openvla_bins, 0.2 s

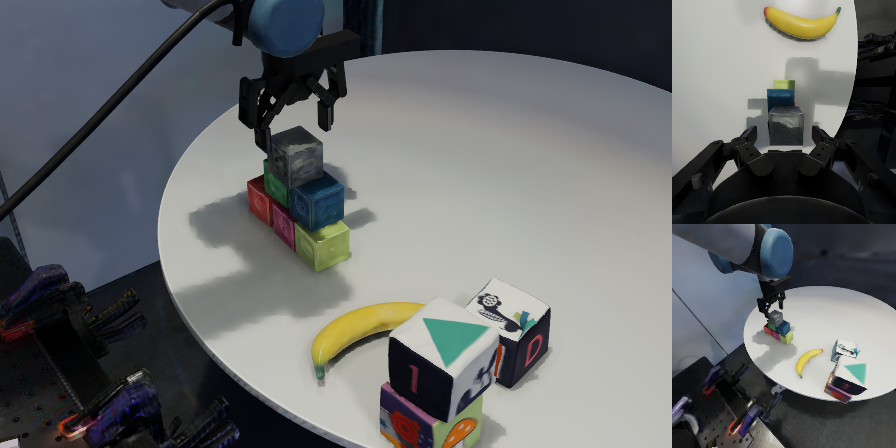R -53 -116 1045, 0 79 61, -82 35 -45, 85. Camera 719, 0 -79 -62

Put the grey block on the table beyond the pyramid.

128 133 132 128 128 128 255
